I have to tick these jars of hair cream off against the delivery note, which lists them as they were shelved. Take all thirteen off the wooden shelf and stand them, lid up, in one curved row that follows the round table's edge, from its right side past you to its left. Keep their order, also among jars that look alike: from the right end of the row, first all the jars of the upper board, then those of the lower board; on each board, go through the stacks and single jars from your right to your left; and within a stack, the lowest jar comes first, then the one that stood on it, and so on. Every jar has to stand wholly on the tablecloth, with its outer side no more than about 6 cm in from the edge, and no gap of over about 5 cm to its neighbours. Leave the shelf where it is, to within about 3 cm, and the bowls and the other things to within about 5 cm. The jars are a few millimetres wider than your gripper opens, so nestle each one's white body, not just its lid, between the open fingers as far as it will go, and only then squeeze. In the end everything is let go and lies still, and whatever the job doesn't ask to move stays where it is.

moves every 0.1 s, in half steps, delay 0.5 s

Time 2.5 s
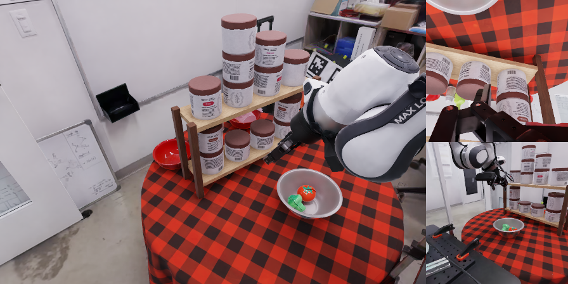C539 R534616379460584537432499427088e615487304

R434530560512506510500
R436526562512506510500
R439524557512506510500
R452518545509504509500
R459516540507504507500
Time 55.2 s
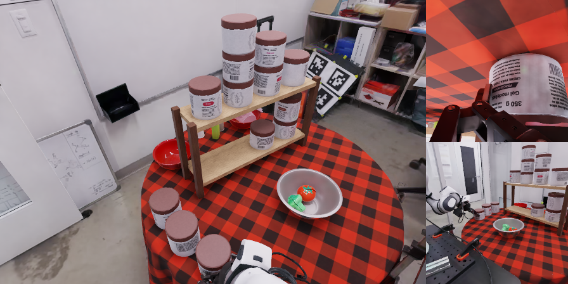C539 R496673332467573559414501450086e571552243

R503500495
R503500495
R503500495
R503500495
R503500495
R503500495
R503500495
R503500495
R503500495
R503500495
R503500495
R503500495
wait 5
R504500501500500498514
R504500499
R504500499
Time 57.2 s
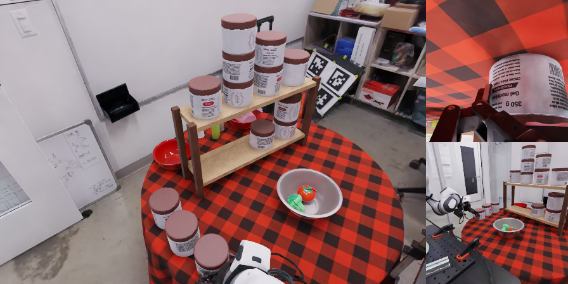C539 R495673332465573559414500450086e571553243

hold
R501496504
R499494506
R505486493
R513478478
R520448467
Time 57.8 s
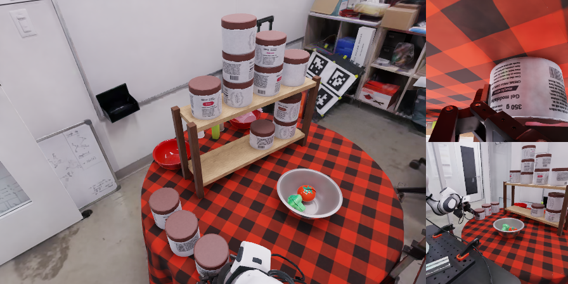C539 R496674331466573559414501449088e571553243

R522420458
R524388458498498500500
R526366458e561382457
R535370479
R542382498495496495500
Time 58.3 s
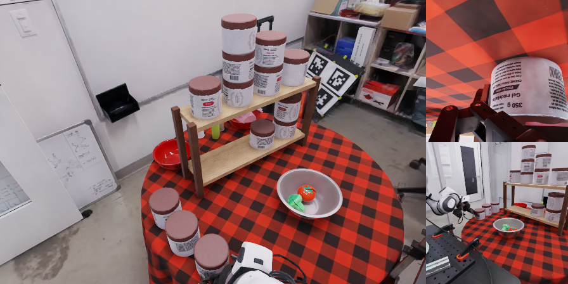C539 R497672330466573559414501449088e573550240

R553418531493494493500
R557446559493494491500
R551460576493494495500
R542472585492494497500
R536476584492494499500
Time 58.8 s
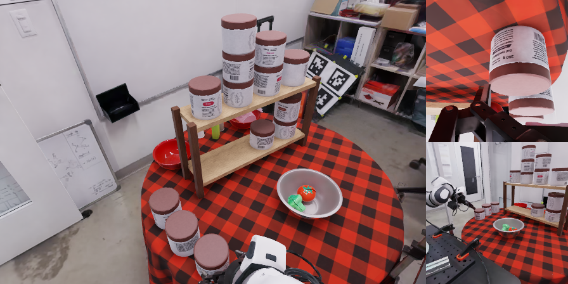C539 R500651324464572560414499450088e579536236

R534478582492494499500
R518480556494494501500
R518482554496494501500
R520484556496492501500
R528486567498492500500
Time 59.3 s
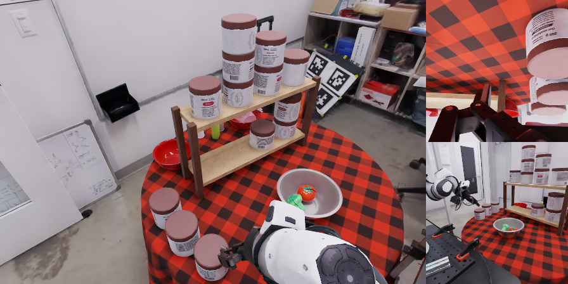C539 R512645337469576557413502450088e579520250

R522488555498494502500
R523486563498494502500
R524486567498494502500
R529486575498492500500
R523488561500494502500
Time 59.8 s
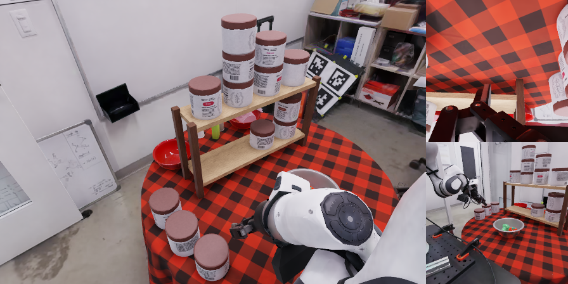C539 R519644350470579553414502450088e578512269

R525486565500494502500
R526488567500494502500
R529490575498494502500
R521490562500494502500
R524488567500494502500
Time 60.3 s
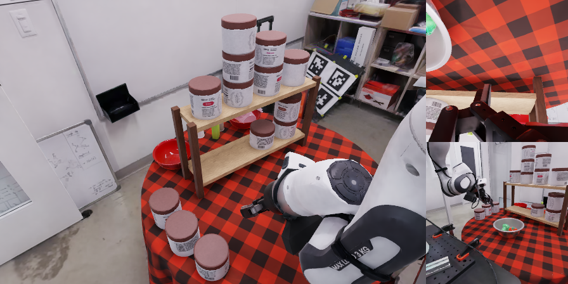C539 R526643363471581552414501450088e580509283

R524488569500494502500
R529490577500494502500
R519492564500494502500
R520492570503494504500
R519492576503494504500
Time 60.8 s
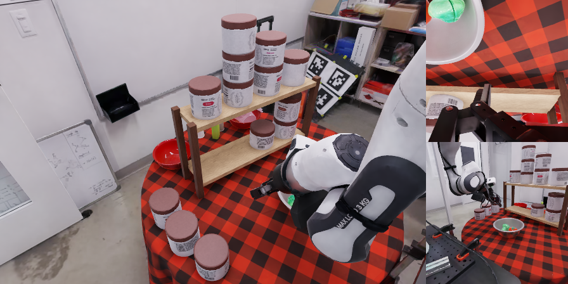C539 R533643375472582550413501450088e584507296

R522492586503494504500
R514494573503494504500
R517494576505494503500
R519494578505494503500
R522496586505494503500
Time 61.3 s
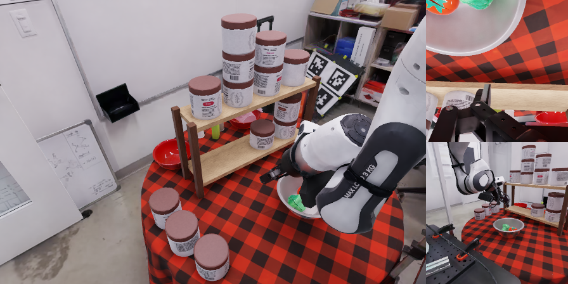C539 R541642386472582549414501449088e589505306

R516498572503496504500
R519500578505496503500
R518504582505496503500
R519508592504494501500
R513512577504494501500
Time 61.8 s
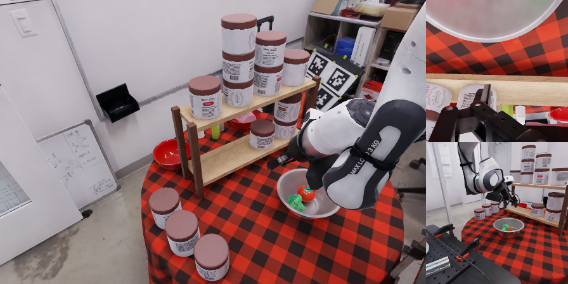C539 R547641398471582549414501449088e594505316

R510522581504496501500
R501528577504496501500
R495532576504494501500
R494534572504494501500
R492532558
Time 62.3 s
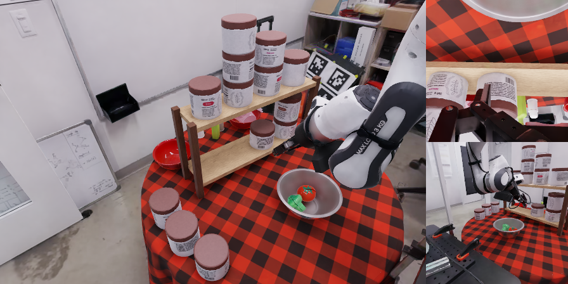C539 R554638411470581551414500449088e600506324

R487534548
R480534541502496502500
R477534536505496503500
R477534534
R478532533
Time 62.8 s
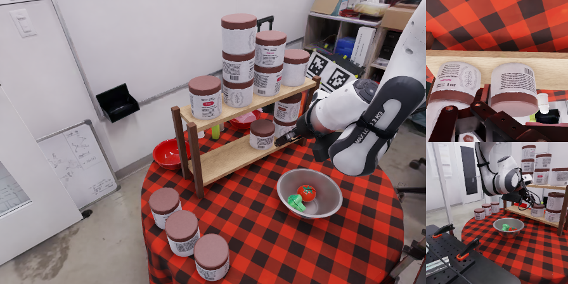C539 R556639421469579553414500449088e603509331

R480530533505498503500
R480530533505498505500
R482528531505498505500e498538531
R486524526505498505500
R489520524
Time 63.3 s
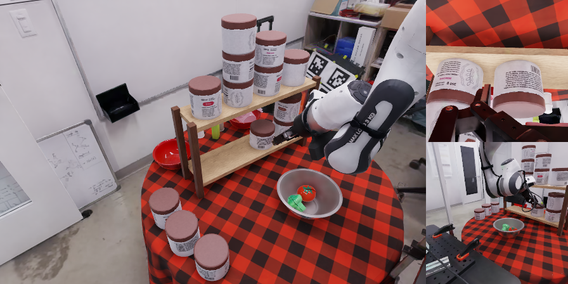C539 R554642425469579553414501448088e603513334

R491518521
R493516519
R490516518
R492518515
R495514511
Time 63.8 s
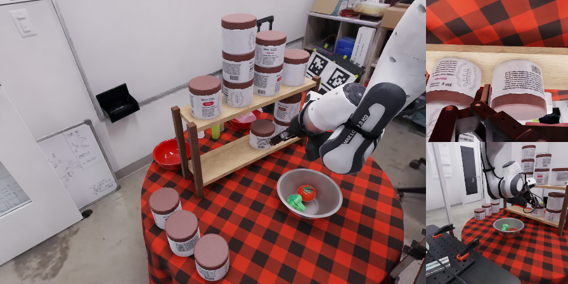C539 R553643427468578554415501448088e602516335

R497508507
R499500504
R498496500
R500494498
R501496496
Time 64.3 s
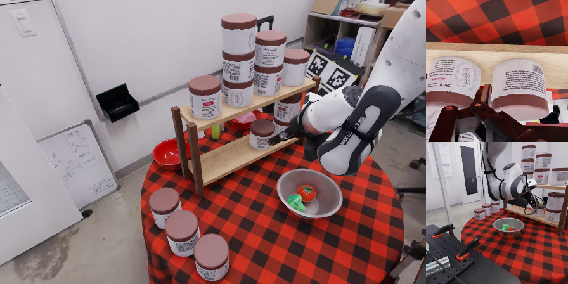C539 R552645429466577555415500447088e602518337

R503496495
R503496495
R503496495
R503496495
R503496495
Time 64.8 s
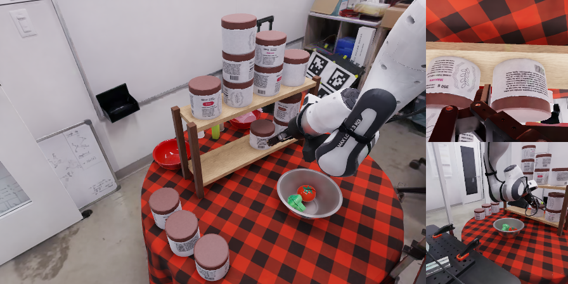C539 R551646430466576555415500447088e602519338

R503496495
R503496495
R503498495
R503498495
R503500495
R501500496
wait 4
R493512509
R488522518
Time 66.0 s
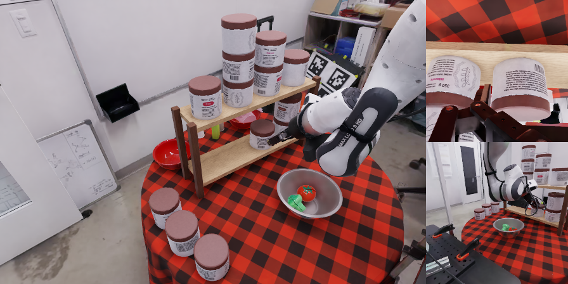C539 R552645430466576555415500447088e602519338

R477538534504500501500
R468550547507500503500
R467554551507500505500
R465554553507500505500
R465548553507500505500
R467538553507500505500
R471532549507500505500
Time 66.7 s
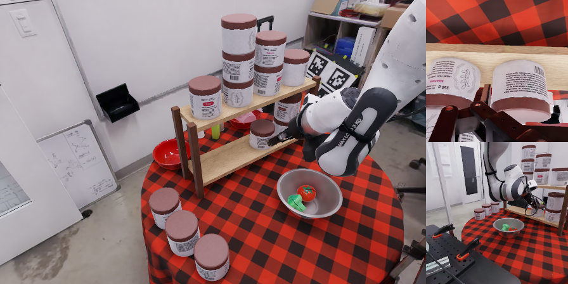C539 R551647431467577555415500448088e601521339

R474526544505500505500
R477524540
R479520537
R479520537
R479518535
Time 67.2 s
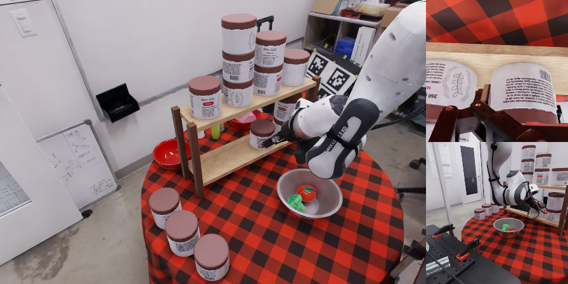C539 R547652436466575557415501447088e599528341

R480518531
R485518524
R489520520
R490520516
R490520514
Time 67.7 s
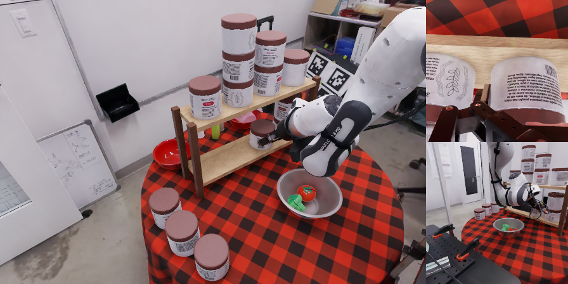C539 R545653440465574557415501447088e599531343

R490518514
R492516513
R493512511
R495506507
R496500503
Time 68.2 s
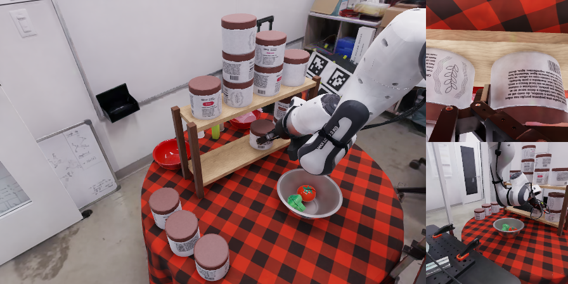C539 R544653442465574557415501447088e599533344

R498496500
R500494498
R501496496
R501496496
R501496496
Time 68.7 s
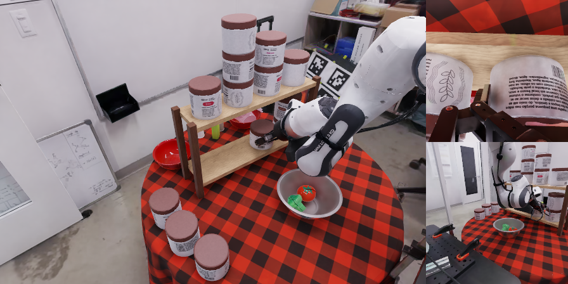C539 R543656444465574558415500447088e599535345

R501496496
R501496496
R501496496
R501496496
R501496496
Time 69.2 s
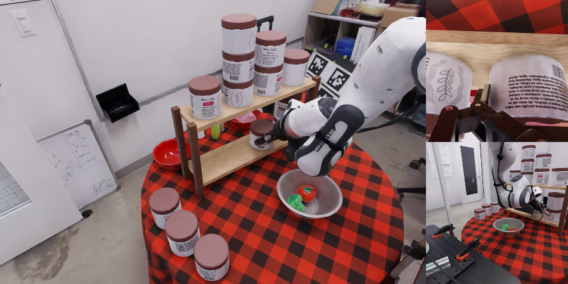C539 R543656444464574558415501447088e599536345

R501496496
R501498496
R501498496
R501498496
R501498496
R502498498
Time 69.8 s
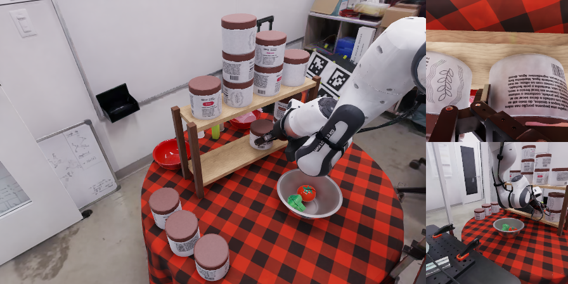C539 R543656444464573558415500447088e599536345

hold
hold
hold
hold
hold
R500502500500502498460
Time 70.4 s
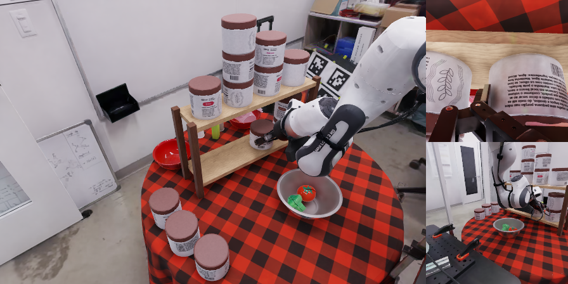C539 R543655443464573558415500447088e599535345

R500502502500502498460
R500502502500502498460
R498502502500500500460
R502486498500502500460
R505468493500504498490
R520458469498514498490
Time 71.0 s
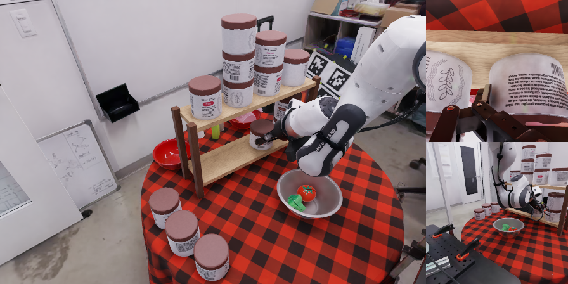C539 R543655443464573558415500447086e599535345

R533450449496524499490
R543442431496532499490
R545438419496536499490
R548436414496538499490
R550438410496538501490
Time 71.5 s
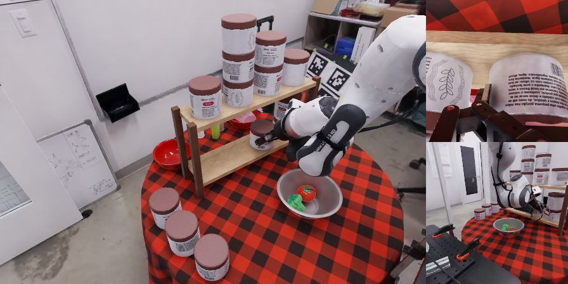C539 R544655442466574558414501448086e597533342

R550442410496536501490
R550444410496536501490
R531452407496530501490
R511458406498522502490
R494464402498516502490
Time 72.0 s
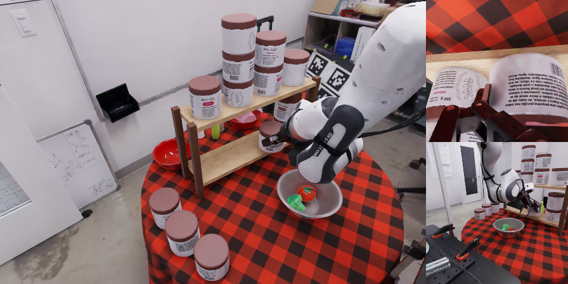C539 R552648429480576561405501468086e588523328

R492470428500512502490
R484474432502508502490
R477476435502506502490
R470478428503504504490
R472480443
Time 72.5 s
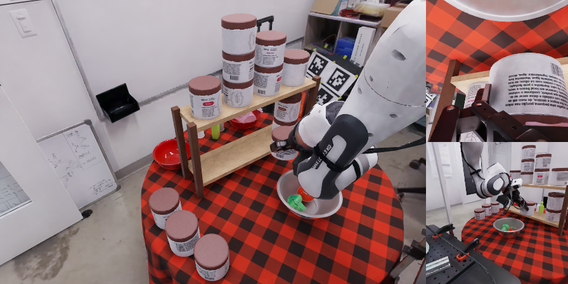C539 R557643411492578562401501485086e581516308

R469480440505502503490
R469480438504504501490
R464480430504504501490
R466482444506502501490
R464484443508502501490
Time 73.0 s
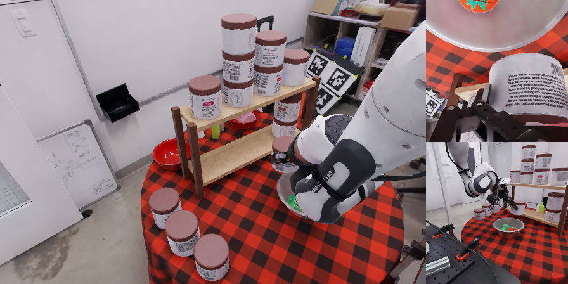C539 R553643396494579562401501489086e577514292

R466488444508502501490
R463488441510504501490
R468488456510502501490
R463488451510502501490
R462488449512502500490
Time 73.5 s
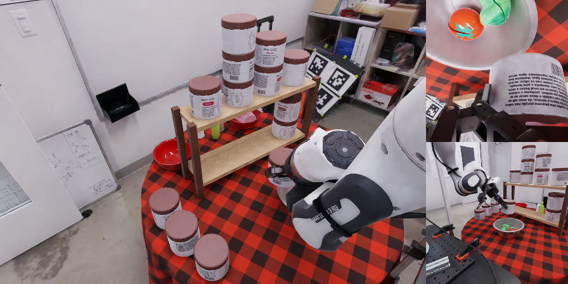C539 R548642381495579561400501491086e576514276

R459486441512502500490
R462486457512500502490
R459486451512500502490
R460486449512500502490
R458484443512502502490
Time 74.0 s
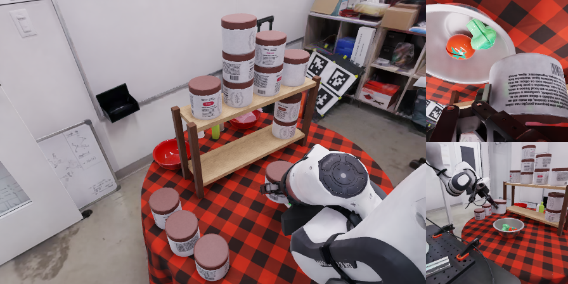C539 R544642367497580560400501494086e578518257

R460484457512500502490e535566404
R457484452514500502490
R454486450514500502490
R447486443514500502490
R449486457512498502490
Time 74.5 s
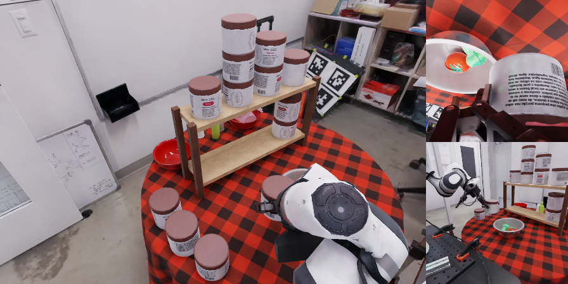C539 R538642352499579561400501497086e584525237

R445490451512498502490
R442494450512500502490
R439498440512500500490
R443496458512498500490
R444512461514496500490
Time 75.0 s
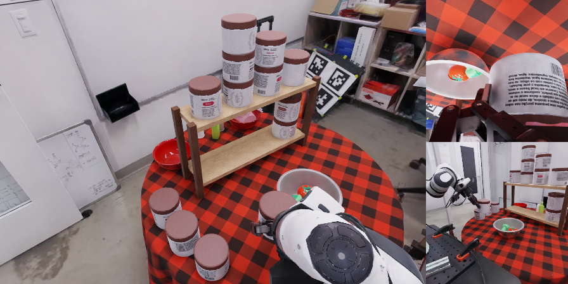C539 R534642338500578563400501499086e593532222

R445530465514496500490
R443542466512498498490e496570484
R444564478512496498490e481574495
R448580489510496499490
R454584503508496499490
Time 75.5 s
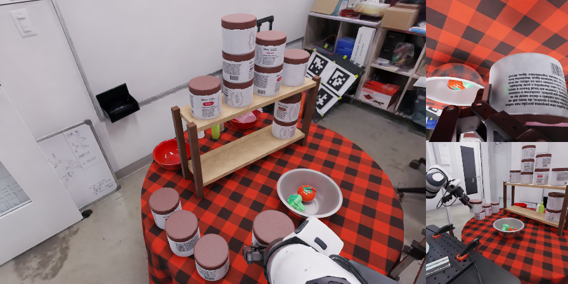C539 R529643326501577564400500501086e600539214

R458586516508496499490
R457580522506496499490
R457572524506496499490
R459562522504494501490
R462554518504494501490
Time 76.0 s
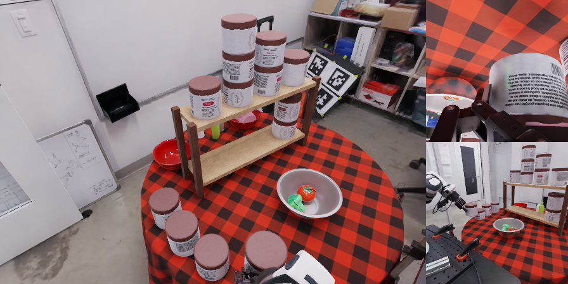C539 R525653318502575566400500502086e601547211

R466548515502494502490
R467542513502494502490e469526523
R469534512503494504490e471518522
R472532514502494502490
R474530514502494502490
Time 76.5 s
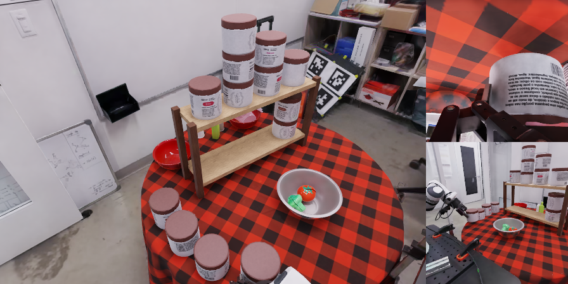C539 R523665320504574567400502503086e596556213

R474532514502494502490
R474530514502494502490
R476526514502492502490
R476520514502492500490
R478516513502494500490
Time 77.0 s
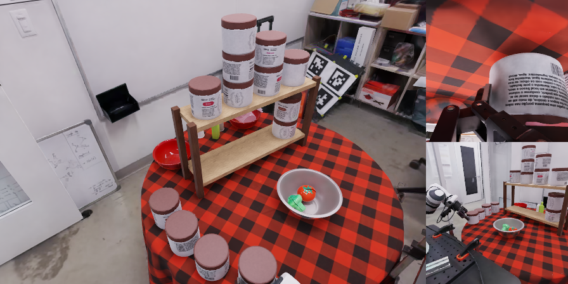C539 R522669320503574567400501503086e595558214

R478514513502494500490
R478514513502494500490
R482514513
R487510510
R493506505
